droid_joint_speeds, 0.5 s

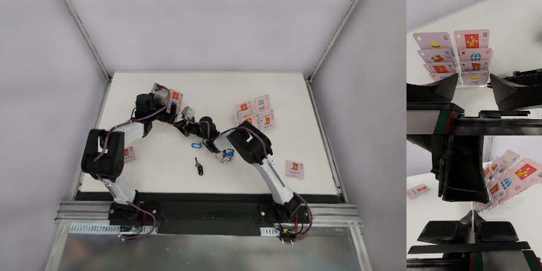R joints 44 140 76 61 -19 -1, 405 162 39, 45 89 -5, 89 -45 2, 0. L joints -8 99 51 22 16 9, 453 199 87, 78 -41 -47, -47 -88 -2, 85. Camera -179 11 941, 50 2 -87, 2 -100 -1

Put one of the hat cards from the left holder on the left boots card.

[0.00, 0.00, 0.00, 0.00, 0.00, 0.00, 1.00, 0.00, 0.00, -0.01, 0.01, -0.01, -0.01, 0.07]
